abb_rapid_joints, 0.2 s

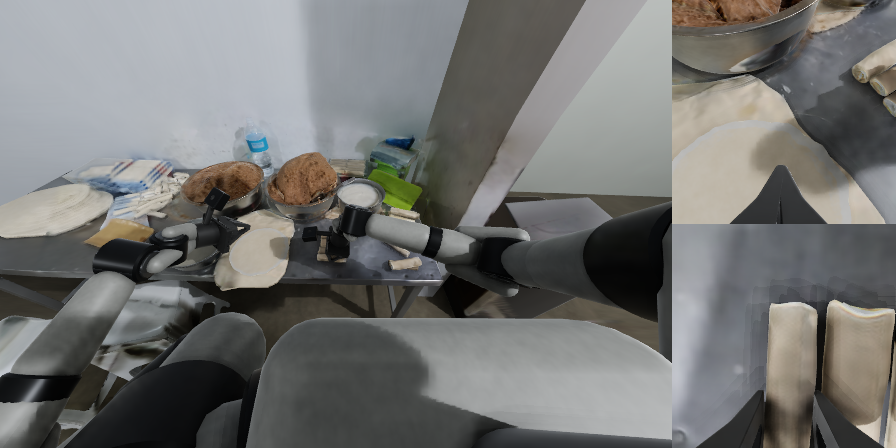R joints -34 15 -64 -102 -17 67 -56, 439 78 21, 1 25 -97, 100 -4 0, 23. L joints 47 64 62 -137 58 35 -39, 439 314 158, 69 -50 -53, -59 -81 1, 0. Torso joints 476. Base. Camera 63 61 565, 69 0 -72, 0 -100 0
T_ROB_R: MoveAbsJ [-34.4,15.3,-64.1,-102.5,-17.1,67.0,-55.9], vmax, fine, tool0;
T_ROB_R: g_MoveTo 22.7;
T_ROB_L: MoveAbsJ [47.2,64.0,62.1,-136.9,57.9,35.0,-39.1], vmax, fine, tool0;
T_ROB_L: g_MoveTo 0.0;
Set_torso [475.7];
Set_base [0.0,0.0,0.0];

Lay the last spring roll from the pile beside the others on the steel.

T_ROB_R: MoveAbsJ [-37.0,17.2,-63.7,-105.2,-15.7,67.7,-57.6], vmax, fine, tool0;
T_ROB_R: g_MoveTo 23.2;
